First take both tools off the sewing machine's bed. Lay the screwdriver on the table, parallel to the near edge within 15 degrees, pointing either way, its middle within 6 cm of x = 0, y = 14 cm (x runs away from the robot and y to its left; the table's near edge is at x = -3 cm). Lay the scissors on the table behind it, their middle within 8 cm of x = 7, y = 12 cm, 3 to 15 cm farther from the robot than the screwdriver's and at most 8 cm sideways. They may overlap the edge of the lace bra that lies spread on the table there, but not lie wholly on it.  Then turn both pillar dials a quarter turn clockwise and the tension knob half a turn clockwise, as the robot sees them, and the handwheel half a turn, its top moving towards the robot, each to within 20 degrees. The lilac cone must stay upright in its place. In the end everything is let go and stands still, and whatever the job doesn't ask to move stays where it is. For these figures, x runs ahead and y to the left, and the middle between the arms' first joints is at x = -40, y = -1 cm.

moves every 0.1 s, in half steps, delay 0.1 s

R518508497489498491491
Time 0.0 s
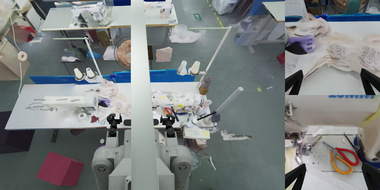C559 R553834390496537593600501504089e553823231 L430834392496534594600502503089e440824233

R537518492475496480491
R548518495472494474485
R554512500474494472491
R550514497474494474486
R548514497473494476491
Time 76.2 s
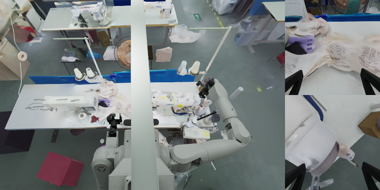C559 R638802428500599516569488571090e650745312 L430834392496534594600502503089e440824233

hold
hold
hold
hold
hold
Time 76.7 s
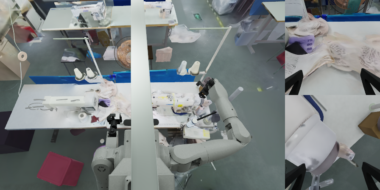C559 R638801428500599516569488571090e650745312 L430834392496534594600502503089e440824233

done
